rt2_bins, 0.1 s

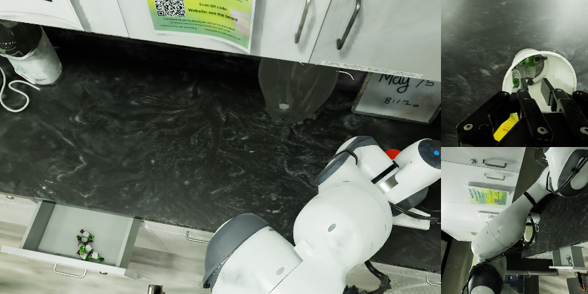R 444 -519 93, 1 -1 -100, 17 99 -1, 26. Camera 160 -94 1026, 44 0 -90, 1 -100 1

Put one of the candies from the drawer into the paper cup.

0 126 128 136 127 121 129 180
